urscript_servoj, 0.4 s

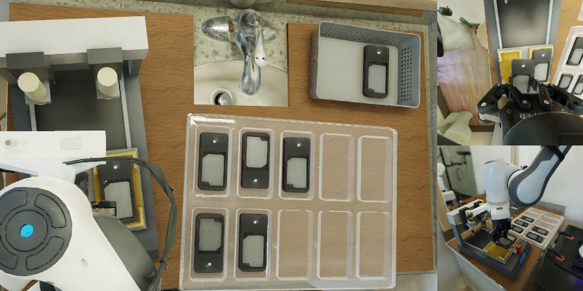R joints 2 8 35 -140 -9 144 -142, 382 291 137, -1 -2 -100, 8 -100 2, 54. Camera 435 236 868, 8 -23 -97, 6 -97 23
servoj([0.0308, 0.1398, 0.6081, -2.4391, -0.1518, 2.5165, -2.4825])
rq_move(96)

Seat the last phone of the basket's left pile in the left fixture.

servoj([0.0508, 0.2409, 0.5998, -2.3847, -0.2438, 2.5609, -2.5144])
rq_move(213)
